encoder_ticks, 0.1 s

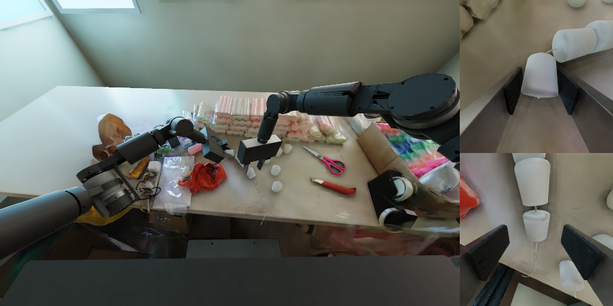R joints -1 100 124 36 -28 62 5, 492 -89 56, -13 14 -98, 35 -92 -18, 62. L joints -137 -98 145 -52 -57 56 38, 605 15 21, 14 -63 -77, -97 -23 1, 38. Torso joints 496. Base. Head 0 52. Camera 150 1 613, 61 1 -79, -1 -100 -2
2037,3185,3458,2463,1724,2753,2110,62,487,933,3697,1454,1404,2682,2479,38,496,0,0,2048,2048,2639

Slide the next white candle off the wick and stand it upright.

2021,3191,3454,2457,1724,2742,2111,62,486,936,3696,1454,1404,2683,2477,35,496,0,0,2048,2048,2638
